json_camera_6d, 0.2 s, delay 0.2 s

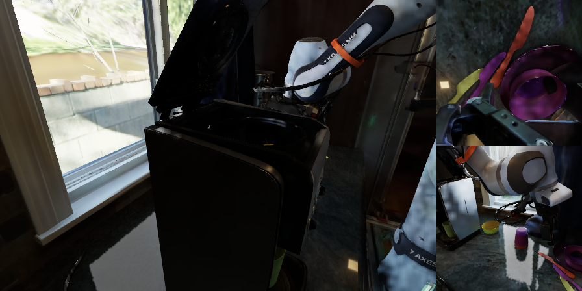R 247 -42 889, -5 76 65, -87 -35 34, 88. Camera 446, 0 -92 -39
{"arm": {"position": [0.247, -0.042, 0.889], "rotation": [-0.483, 0.548, -0.682, -0.874, -0.350, 0.338], "gripper": 0.088}}

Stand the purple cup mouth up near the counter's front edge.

{"arm": {"position": [0.210, -0.018, 0.842], "rotation": [-0.397, 0.713, -0.577, -0.915, -0.257, 0.312], "gripper": 0.088}}
